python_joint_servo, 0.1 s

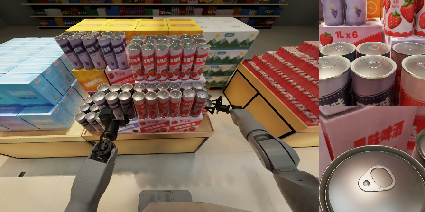R joints -40 -28 21 23 -19 18 64, 763 -374 -24, 58 74 -35, 78 -62 -1, 89. L joints -22 23 1 -131 22 16 -15, 509 280 250, 100 1 0, 1 -100 -1, 89. Torso joints -205. Base. Camera 160 60 697, 63 0 -77, 0 -100 0
right.servo_j([-0.700, -0.481, 0.369, 0.401, -0.324, 0.307, 1.110])
right.gripper.move(0.089)
left.servo_j([-0.375, 0.393, 0.017, -2.280, 0.380, 0.287, -0.263])
left.gripper.move(0.089)
torso.move(-0.205)
base.move(0.000, 0.000, 0.000)

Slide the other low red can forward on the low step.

right.servo_j([-0.738, -0.461, 0.375, 0.345, -0.317, 0.323, 1.109])
right.gripper.move(0.078)
left.gripper.move(0.090)
